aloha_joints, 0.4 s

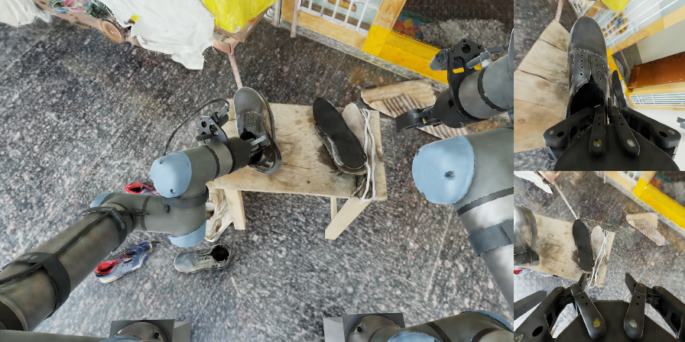R joints -79 -74 -111 -67 90 1, 465 -350 741, 29 4 -96, 15 -99 0, 77. L joints -95 -98 -135 8 56 -40, 495 -31 618, 53 -61 -59, 9 -65 76, 7. Camera 134 7 1292, 39 -2 -92, -3 -100 1
[-1.664, -1.715, -2.348, 0.134, 0.978, -0.707, 0.08, -1.382, -1.296, -1.943, -1.175, 1.563, 0.023, 0.88]

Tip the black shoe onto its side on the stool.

[-1.566, -1.957, -2.417, 0.711, 0.746, -0.985, 0.00, -1.382, -1.296, -1.943, -1.175, 1.563, 0.023, 0.88]
